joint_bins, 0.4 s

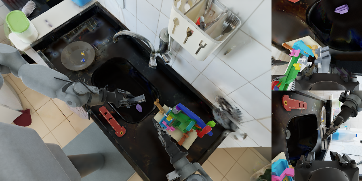R joints 12 16 -81 95 -46 37 32, 437 -127 322, 23 93 -28, 2 29 96, 44. L joints 25 -36 41 -124 103 -16 34, 451 13 293, 65 -53 -55, 50 84 -23, 29. Camera 293 -157 1080, 23 25 -94, 73 -68 0

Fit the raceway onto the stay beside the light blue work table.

132 132 126 126 121 127 131 129 122 120 133 132 139 123 114 0
